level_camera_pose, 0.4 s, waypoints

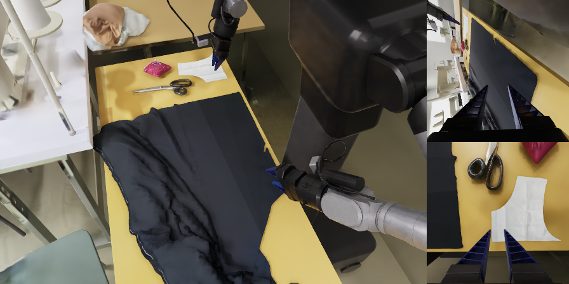R 2 841 1116, -30 95 -9, -28 0 96, 31. L 179 845 563, -45 58 68, 48 80 -36, 47. Camera 904, 0 77 64, 100 0 0
R500710529470595491472500596031 L545711391455558568548580464047

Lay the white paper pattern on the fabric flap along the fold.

R501722525470595491471500596030
